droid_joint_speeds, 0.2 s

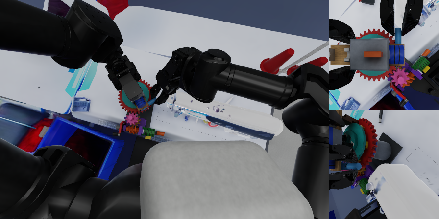R joints -85 -14 91 -100 154 -34 -65, 310 141 215, -35 33 -88, -70 -72 1, 16. L joints 23 154 3 -129 32 -3 -33, 344 258 231, -1 0 -100, -71 70 0, 48. Camera 149 58 863, 20 5 -98, 24 -97 0

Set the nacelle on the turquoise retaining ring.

[0.00, 0.03, 0.00, -0.02, -0.01, -0.04, 0.02, 1.00, 0.00, 0.00, 0.00, 0.00, 0.00, 0.00, 0.00, 0.63]
